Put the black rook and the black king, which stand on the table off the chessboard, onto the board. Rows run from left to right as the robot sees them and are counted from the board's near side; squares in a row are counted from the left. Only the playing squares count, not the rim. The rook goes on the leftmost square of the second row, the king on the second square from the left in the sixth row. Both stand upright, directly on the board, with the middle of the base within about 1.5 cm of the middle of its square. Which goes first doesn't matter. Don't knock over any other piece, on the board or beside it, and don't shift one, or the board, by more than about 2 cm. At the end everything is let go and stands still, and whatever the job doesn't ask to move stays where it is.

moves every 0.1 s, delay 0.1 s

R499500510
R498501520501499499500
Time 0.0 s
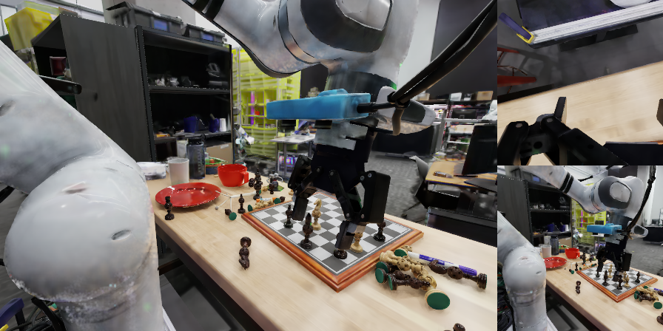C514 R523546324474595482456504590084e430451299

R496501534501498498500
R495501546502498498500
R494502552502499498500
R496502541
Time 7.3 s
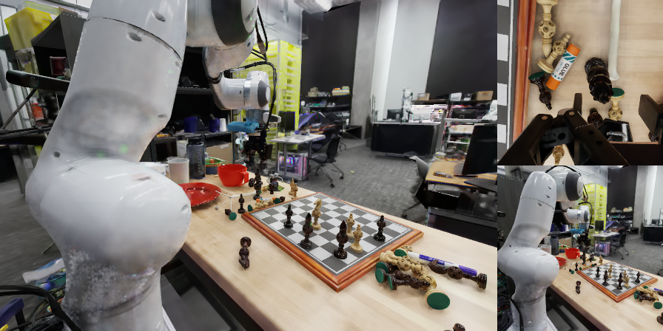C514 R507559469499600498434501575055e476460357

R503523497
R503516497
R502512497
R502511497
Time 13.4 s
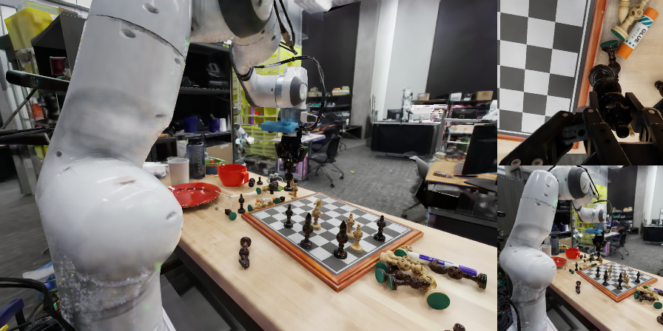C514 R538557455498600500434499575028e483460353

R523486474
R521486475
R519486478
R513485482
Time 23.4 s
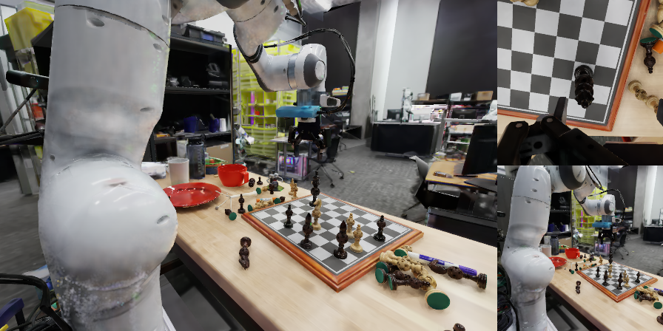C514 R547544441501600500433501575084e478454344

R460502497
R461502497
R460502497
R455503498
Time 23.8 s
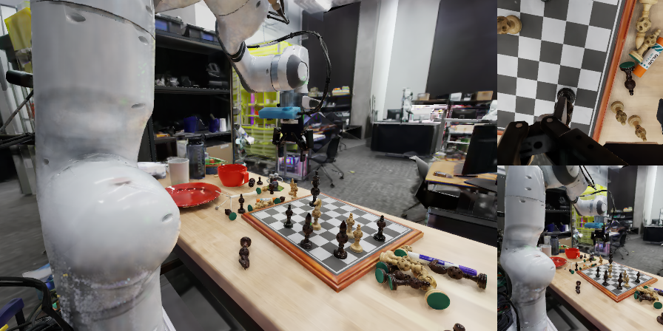C514 R534545440500600499433501575084e472451340

R463502499
R461501499
R460500499
R455501499
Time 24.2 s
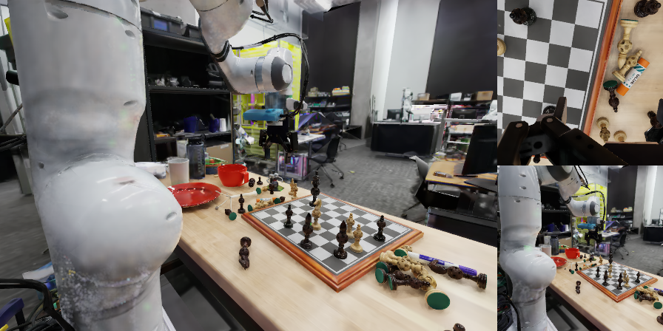C514 R522546440500600499433501575084e467449337

R463500499
R461500499
R460499499
R455500500
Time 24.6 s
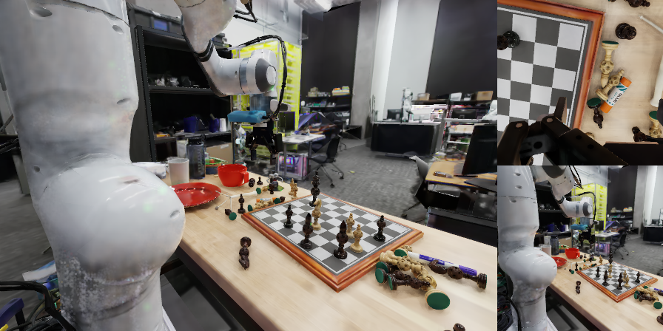C514 R510547439500600498433501575084e462448334

R463499500
R462499500
R460499500
R455499501
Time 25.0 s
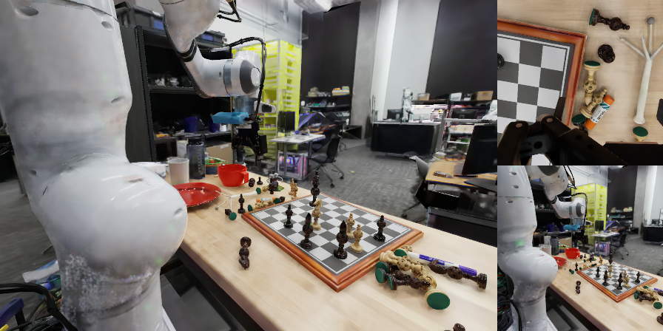C514 R498549439500600498433501575084e458447331

R463498501
R462498501
R460498501
R455498501
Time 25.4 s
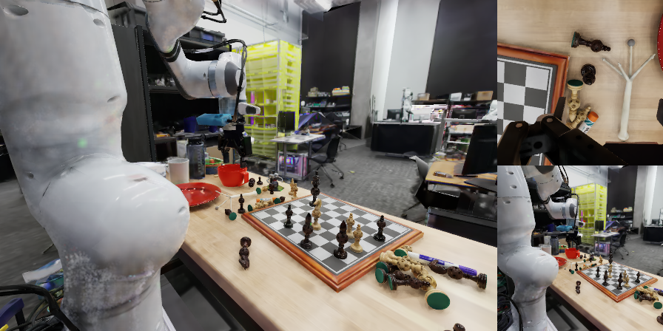C514 R486550438500600498433501575084e455447328

R463498501
R461497501
R460497501
R455498502
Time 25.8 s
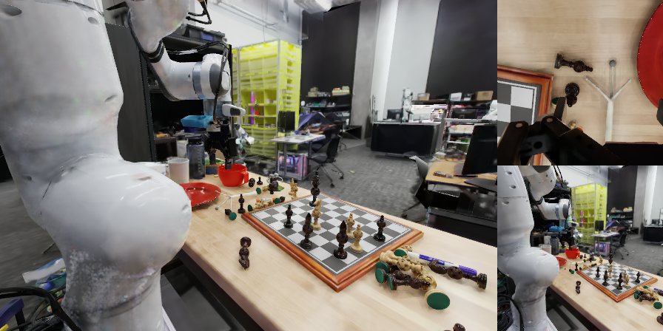C514 R474551438500600498433502575084e452446326

R462497502
R461497502
R459497502
R454497502
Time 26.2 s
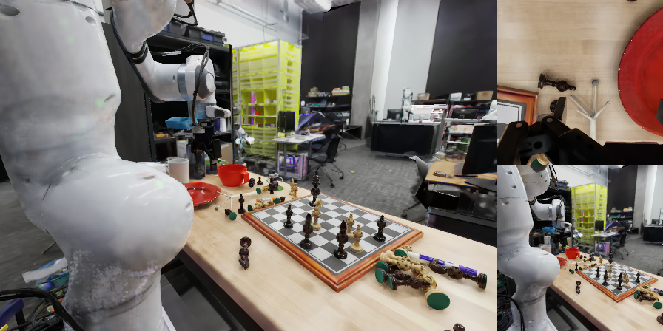C514 R462552437501600498434502575084e449446325

R462496502
R462496502
R465496502
R466496502
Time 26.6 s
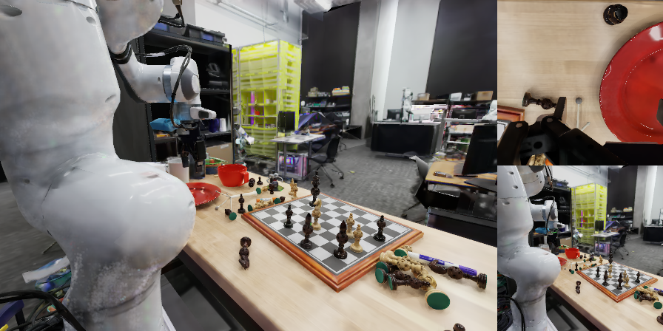C514 R451553437501600498433502575084e447446324

R468495503
R473495503
R478494504
R482494504
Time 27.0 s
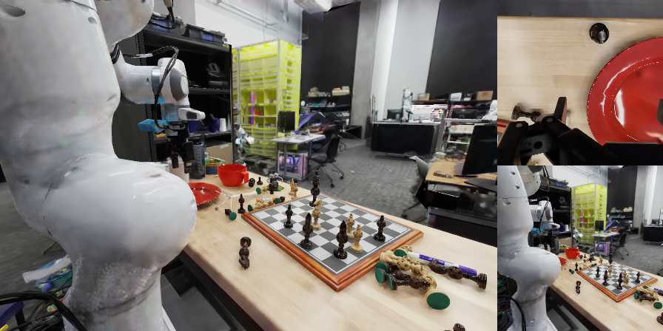C514 R442553436501600499434502575084e446446324

R484494504
R485494504
R485494504
R484495505
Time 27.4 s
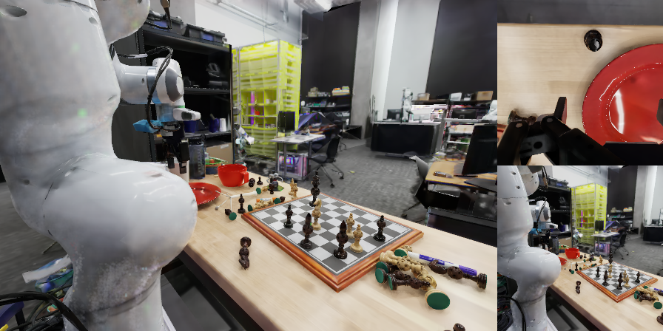C514 R439554436501600499434502575084e446446324

R484495505
R487495505
R490494505
R492494505
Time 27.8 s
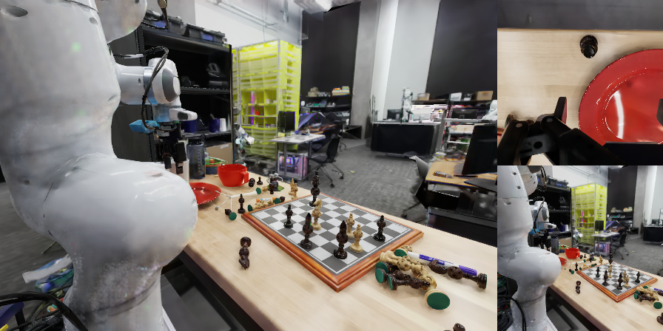C514 R436554436501600499434502575084e446447324

R493494506
R493494506
R493494506
R494494505
R495495504
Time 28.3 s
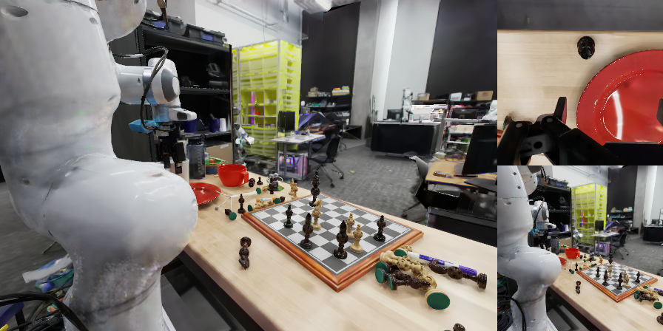C514 R436553436501600500434501575084e446447324

R497496503
R499498502
hold
hold
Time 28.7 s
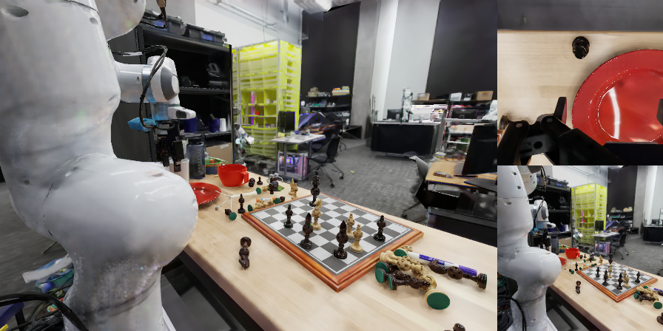C514 R434552438500600501434499575084e446447324

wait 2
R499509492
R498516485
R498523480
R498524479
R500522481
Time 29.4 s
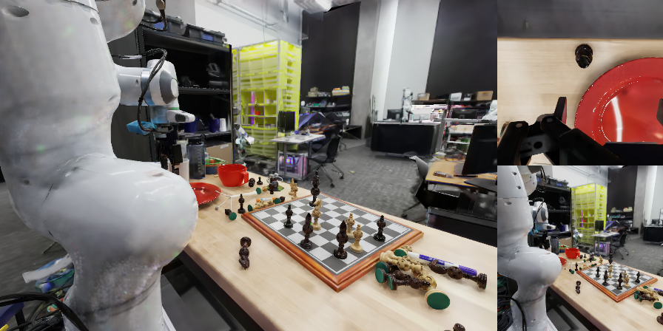C514 R433556435499600498434500575084e445447324

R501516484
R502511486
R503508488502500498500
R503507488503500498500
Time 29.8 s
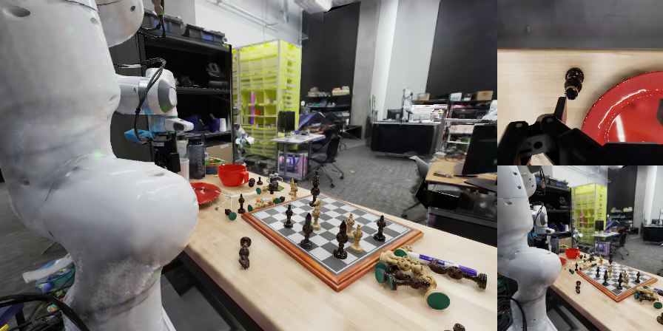C514 R432561431498600497434501575084e445447323

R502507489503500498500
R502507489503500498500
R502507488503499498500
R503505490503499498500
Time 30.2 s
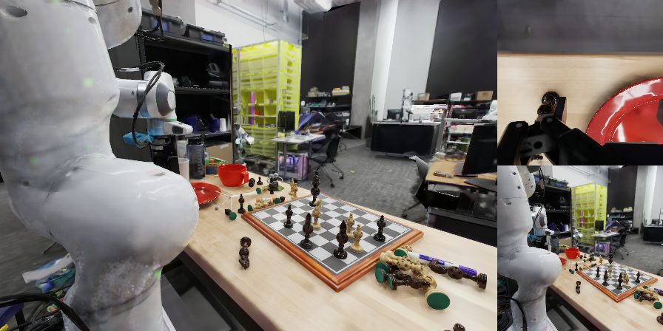C514 R432563429498600497434501575084e445446322

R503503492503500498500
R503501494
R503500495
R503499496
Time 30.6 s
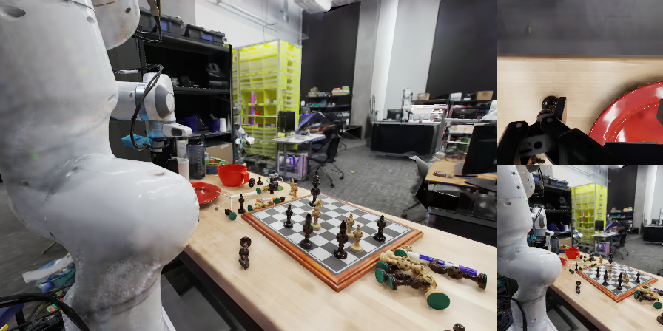C514 R432565428499600498434501575084e444446321

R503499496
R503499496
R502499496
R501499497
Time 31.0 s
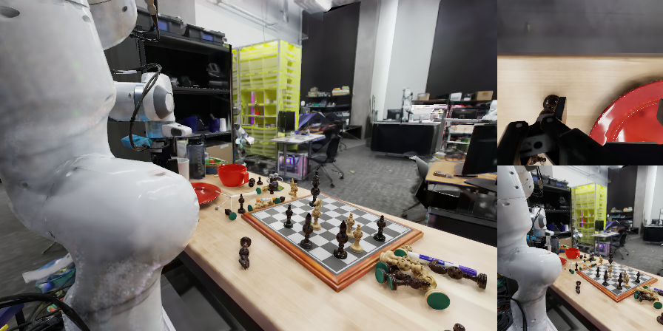C514 R433565427500600499434500575084e444446320

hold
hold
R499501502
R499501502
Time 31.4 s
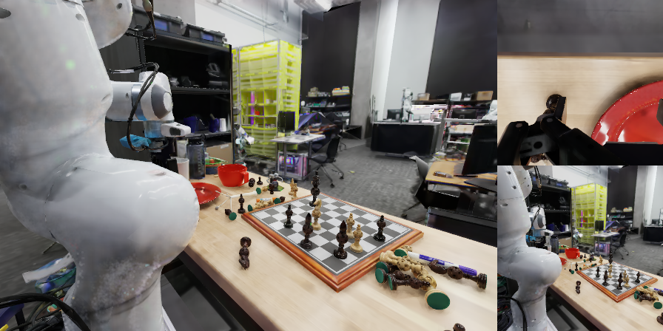C514 R433564426501600500434500575084e443447318

R499501502
R499501502
R499501502
R499501502
R499501502
R510502500
R520502498
R533502495
R540502493
R540501492
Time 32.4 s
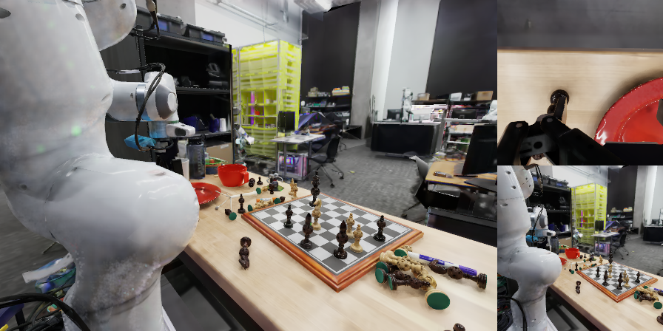C514 R438565426500600500434500575084e443446318

R535499492
R529498491
R522497492
R519496492
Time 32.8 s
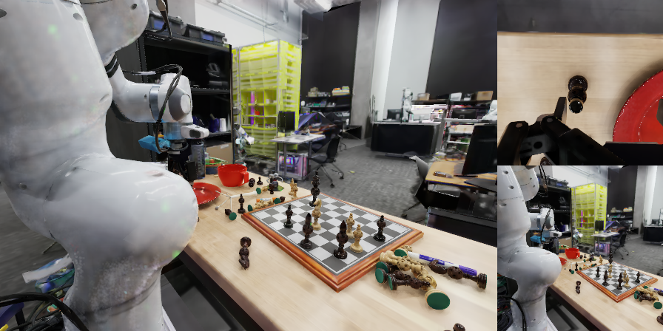C514 R447566425499600499434500575084e445446318

R517496492
R516496492
R516497492
R517497492
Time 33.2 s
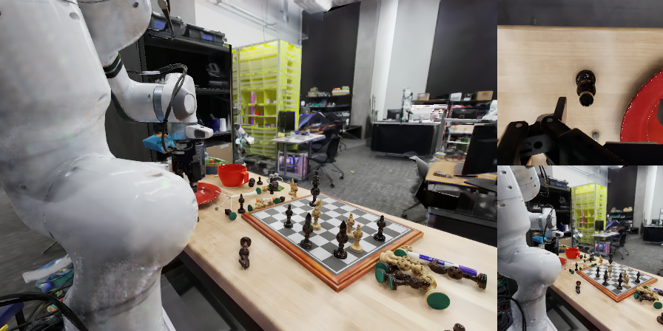C514 R450565424499600499434500575084e445446318

R517497493
R515497493
R511497494
R508497494
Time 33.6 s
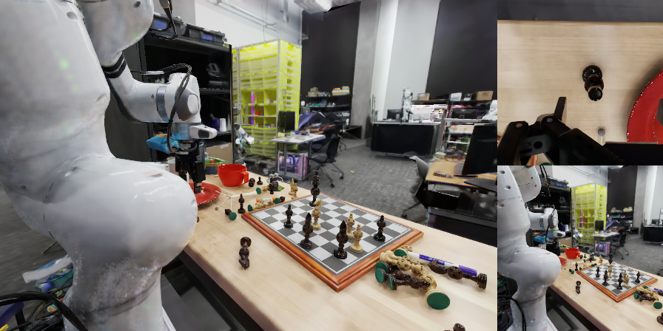C514 R453565424499600499434500575084e445446317

R507497494
R507497494
R507497495
R506497495
R504497496
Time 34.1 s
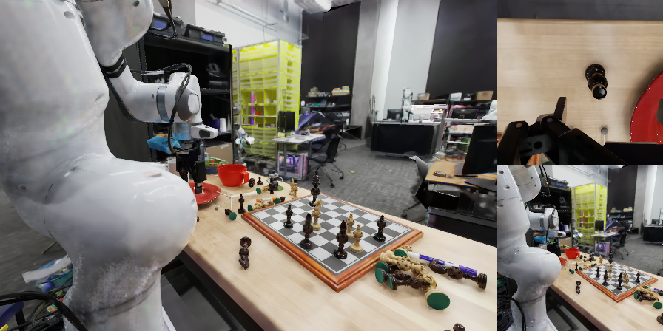C514 R454565423499600500434500575084e444446316

R502498498
hold
hold
hold
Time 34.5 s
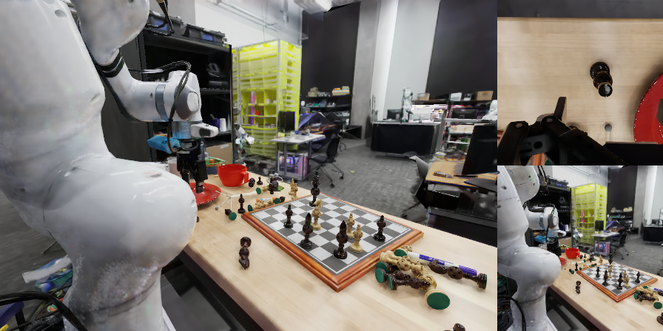C514 R455564422501600500434500575084e443446314

R499501501
R499501501
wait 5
R499509501499499501463
R499516501499499501463
R499521501499500501463
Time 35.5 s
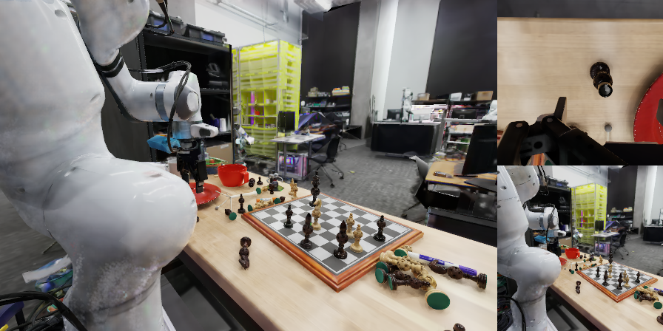C514 R455565422500600500434500575076e443446315

R499520502499500501478
R499519503499500501493
R499517504
R499516504
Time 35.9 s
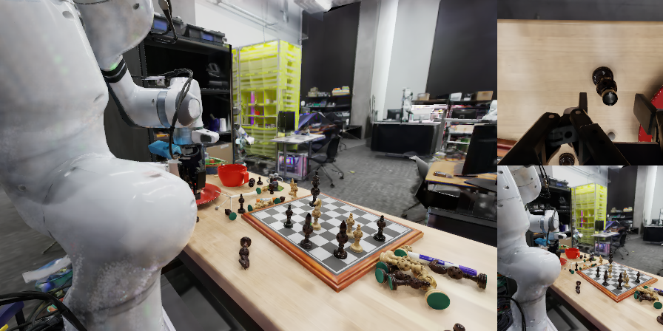C514 R455569421500600500434500575046e444446317

R499515503
R499515503
R499515503
R499513503
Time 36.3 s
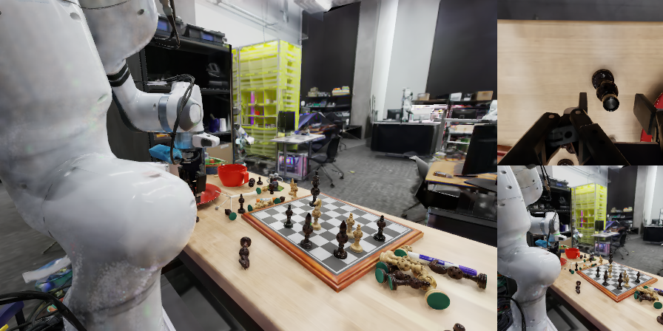C514 R455572422499600500434500575046e445446319

R500511503
R500508503
R500506503
R500505503
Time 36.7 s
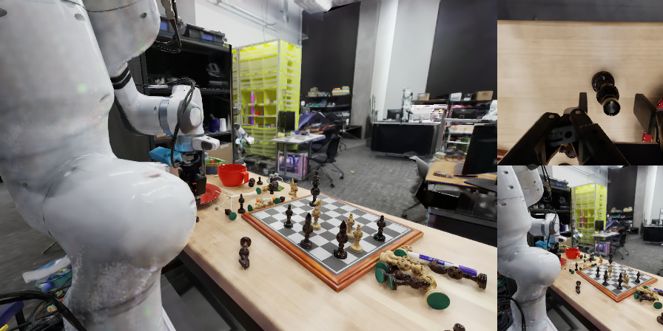C514 R455573422498600499434499575046e446446320

R500505503
R501505503
R501504502
R501503502
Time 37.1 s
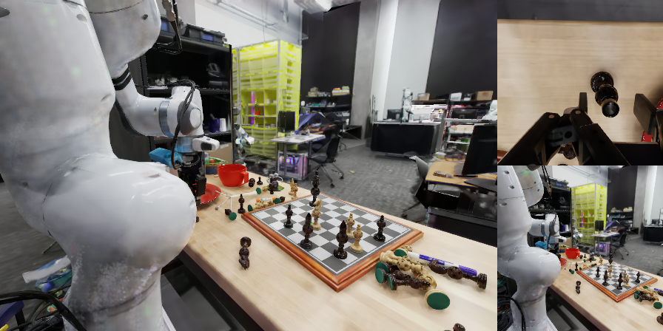C514 R455574422499600500433499574046e446446321

hold
hold
R500498501
R500497501
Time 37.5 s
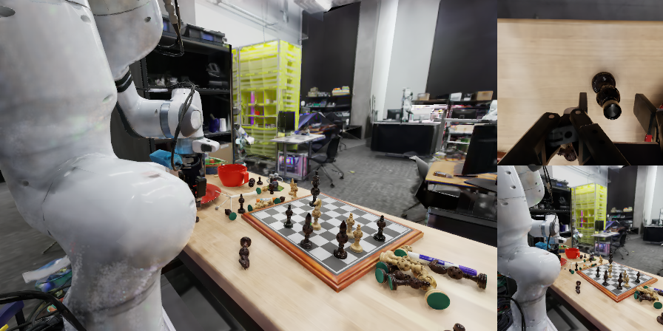C514 R455575422499600499434500575046e447446322

R500498501
hold
hold
hold
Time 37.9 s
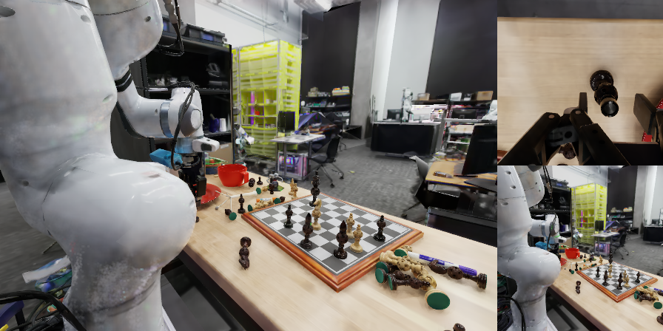C514 R455575423499600500434500575046e447446322

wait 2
R500500499500500500460
R500500499500500500460
R500500499500500500460
R500500499500500500469
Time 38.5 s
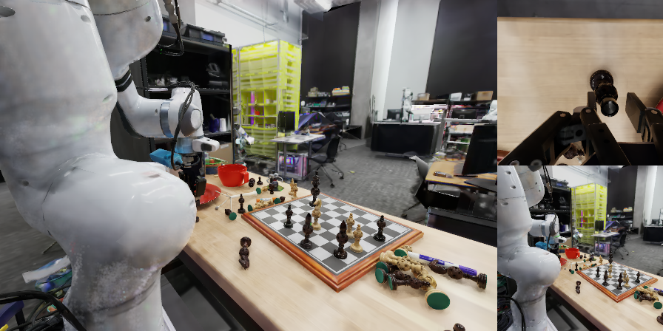C514 R455575423499600500434500575024e447446322

R500501498500500500484
R500501498500500500484
R500501498500500500484
R500501498
R500501498
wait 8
R500490499
R500479499
R500467499
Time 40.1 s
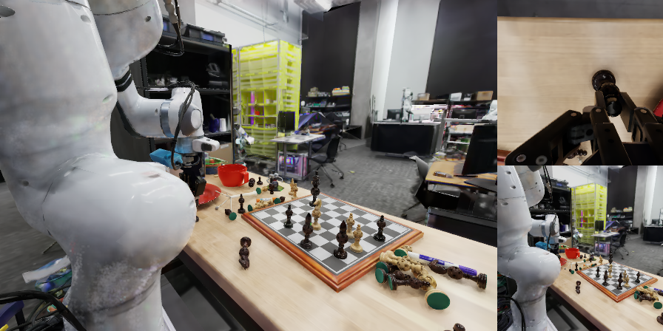C514 R455575422500600499434500575016e447446322

R500456500
R500447503
R500444504
R505447504
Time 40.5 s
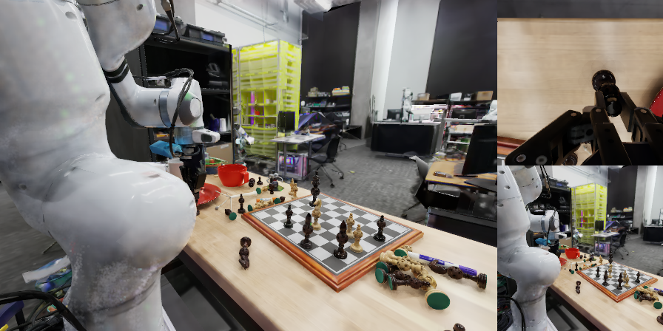C514 R456567422501600498435502576016e444446317

R511452505
R520462505501498502490
R527471506501498503490
R536480508501498502490
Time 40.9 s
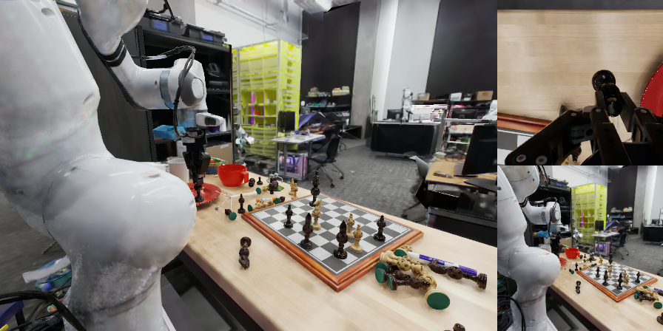C514 R461556422501600498435502576016e442447312

R544486508
R549489509
R539491509
R540493512
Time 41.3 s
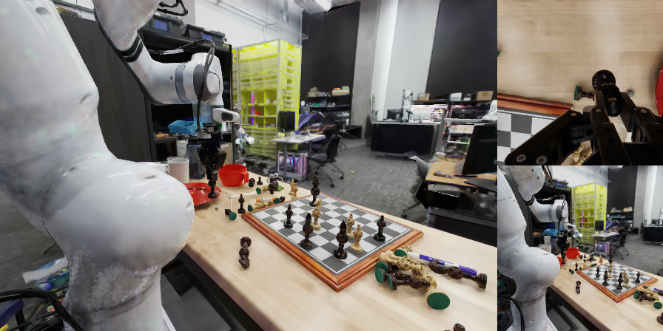C514 R473553422501600500435501576016e444446312

R542495514
R547496515
R540496515
R543497516
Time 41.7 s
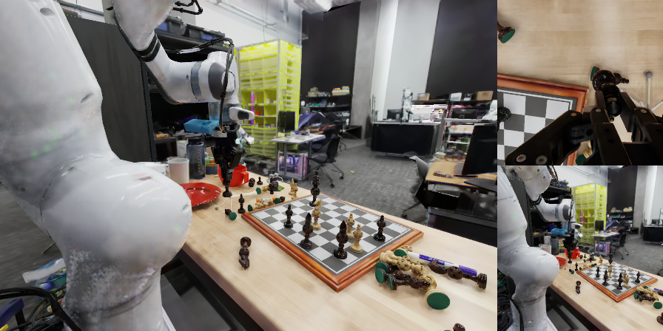C514 R484553422501600500435501576016e446446315

R545497516
R550496516
R542496515
R541497515
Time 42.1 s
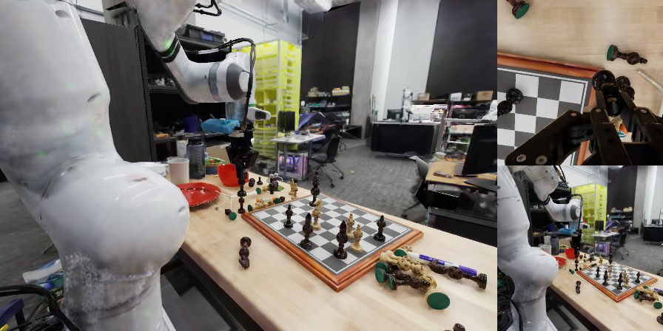C514 R496553423500600499435501576016e450446319

R540497515
R543499515
R545500514
R536501513
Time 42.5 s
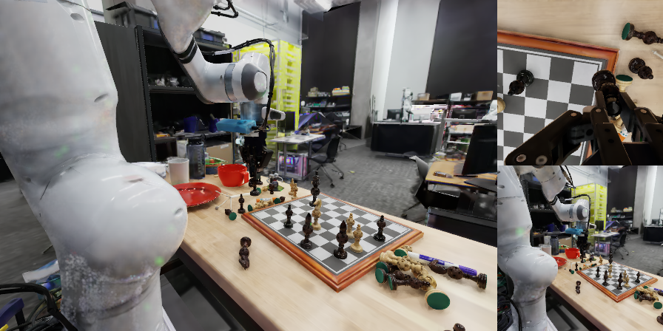C514 R506553424500600500435500576016e454446323

R531506513
R527509513
R525510512
R522508512
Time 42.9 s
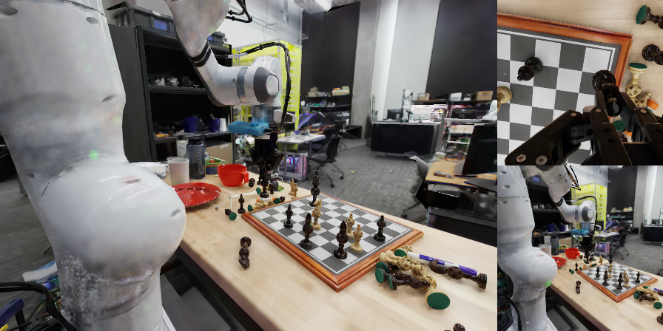C514 R513555425499600499435500576016e458446327

R518508511
R515508511
R513508510
R512508510
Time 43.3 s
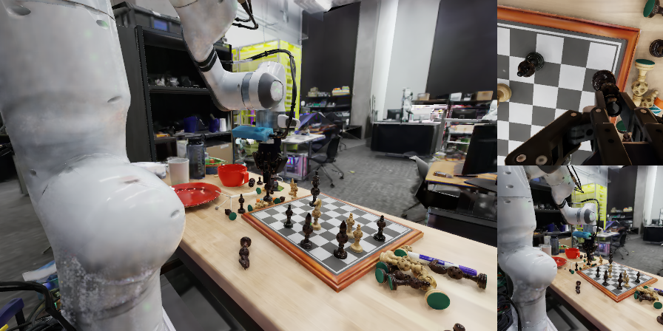C514 R515558426499600499435500576016e461447329

R512508509
R512509508
R512507507
R511505507
